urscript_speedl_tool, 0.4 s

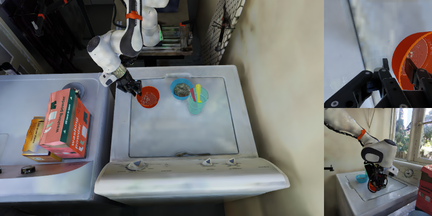R -128 907 553, 40 91 -10, 89 -42 -16, 31. Camera 958, 0 89 46, 100 0 0

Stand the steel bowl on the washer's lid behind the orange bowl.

speedl(in_tool([0.001, 0.000, -0.032, 0.00, 0.00, 0.00]), a=5)
rq_move(165)
